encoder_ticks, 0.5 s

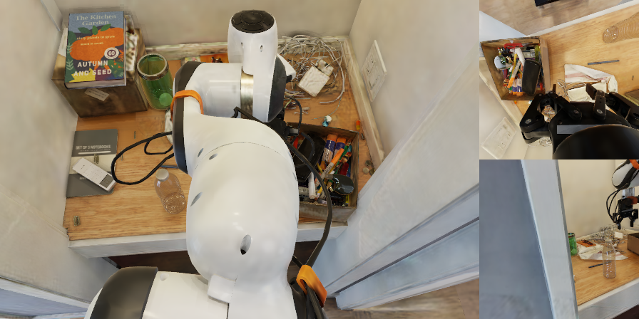R joints -26 35 20 -87 -16 121 8, 692 -134 198, 0 -2 -100, 17 99 -2, 76. Camera 235 -110 943, 46 1 -89, 1 -100 0
1748,2445,2274,1054,1871,3427,2140,76

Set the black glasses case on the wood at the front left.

1725,2502,2243,1164,1907,3345,2152,82
